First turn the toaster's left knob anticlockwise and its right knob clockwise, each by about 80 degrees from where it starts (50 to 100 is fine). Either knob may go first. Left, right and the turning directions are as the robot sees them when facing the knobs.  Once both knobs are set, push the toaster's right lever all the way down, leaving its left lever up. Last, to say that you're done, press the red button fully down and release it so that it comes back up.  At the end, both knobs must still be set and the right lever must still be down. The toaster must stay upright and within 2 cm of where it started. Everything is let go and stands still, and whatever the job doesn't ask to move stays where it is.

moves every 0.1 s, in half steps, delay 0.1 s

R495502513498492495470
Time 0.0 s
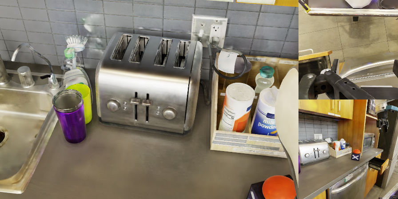C543 R564625297496597474407506535086e526561204

R493504525497484490470
R485508552493466478472
R482510574490452469483
R475514597485438459493
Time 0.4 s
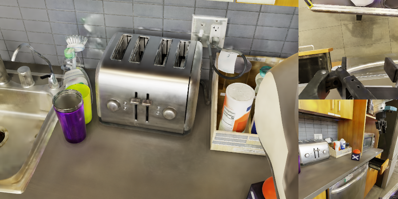C543 R562626300504596473404511527059e527560206

R471516615483428453500
R467520626482424451500
R464522629479422452500
R463526631479420452500
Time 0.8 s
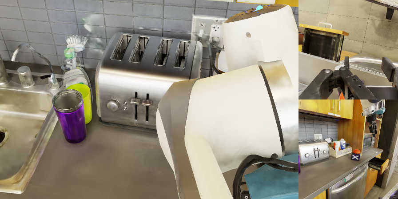C543 R557630315536589473407535492056e528557215

R461528631479420452500
R458532629479420452500
R454534628479422452500
R450536627479422452500
